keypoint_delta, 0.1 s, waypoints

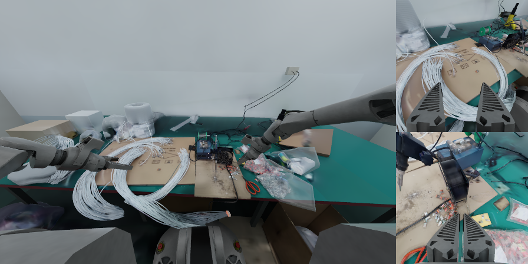R 291 539 575, -33 90 27, 57 -4 82, 11. L -403 442 455, 35 71 62, 88 0 -48, 119. Base. Camera 586, 1 47 88, 100 -1 0

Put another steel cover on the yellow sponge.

R492503486501497510497497502 L501500500499501502498498500 B500500501
